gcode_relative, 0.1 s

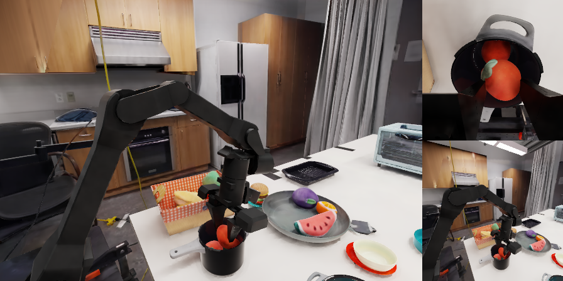R 328 60 83, -22 -3 -98, 21 -98 -1, 37. Camera 136 -315 429, 39 88 -26, 91 -42 -4

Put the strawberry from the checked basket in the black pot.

G91 G1 X0.0 Y0.0 Z0.0 A0.0 B0.0 C0.0 S0.0
